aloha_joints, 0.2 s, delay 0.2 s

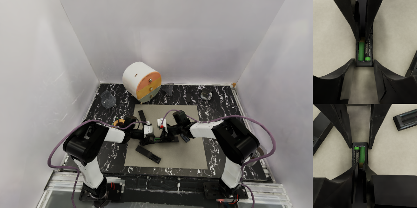R joints 33 107 50 9 -47 -38, 278 0 36, -1 86 -52, 100 0 -1, 10. L joints -24 107 39 20 56 42, 273 47 22, 2 -91 -42, -100 -2 -1, 34. Camera -81 8 817, 62 2 -78, -1 -100 -3
[-0.416, 1.865, 0.683, 0.354, 0.975, 0.735, 0.38, 0.571, 1.873, 0.878, 0.150, -0.815, -0.666, 0.11]

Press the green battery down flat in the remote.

[-0.420, 1.866, 0.680, 0.363, 0.979, 0.737, 0.20, 0.591, 1.893, 0.873, 0.177, -0.797, -0.647, 0.28]
